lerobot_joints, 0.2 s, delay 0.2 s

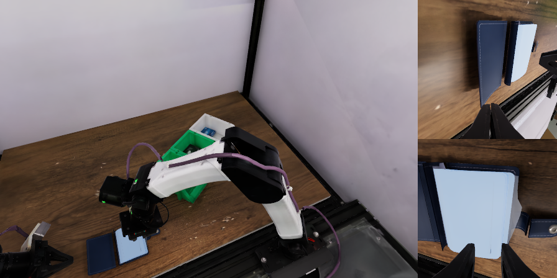R joints 60 116 82 -42 -10 59, 192 85 50, -3 30 -95, 3 -95 -30, 21. L joints 22 88 42 -65 42 27, 188 261 75, 2 -71 -71, 5 -71 71, 0. Camera -117 0 707, 64 -27 -72, -39 -92 0
{"right_j1.pos": 60.1, "right_j2.pos": 115.8, "right_j3.pos": 82.5, "right_j4.pos": -41.8, "right_j5.pos": -10.4, "right_j6.pos": 59.2, "right_grip.pos": 24, "left_j1.pos": 21.6, "left_j2.pos": 87.6, "left_j3.pos": 42.5, "left_j4.pos": -64.6, "left_j5.pos": 42.1, "left_j6.pos": 26.7, "left_grip.pos": 0}

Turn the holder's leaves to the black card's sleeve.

{"right_j1.pos": 60.2, "right_j2.pos": 113.7, "right_j3.pos": 78.2, "right_j4.pos": -43.2, "right_j5.pos": -8.1, "right_j6.pos": 57.8, "right_grip.pos": 28, "left_j1.pos": 21.6, "left_j2.pos": 87.6, "left_j3.pos": 42.5, "left_j4.pos": -64.5, "left_j5.pos": 42.1, "left_j6.pos": 26.7, "left_grip.pos": 0}
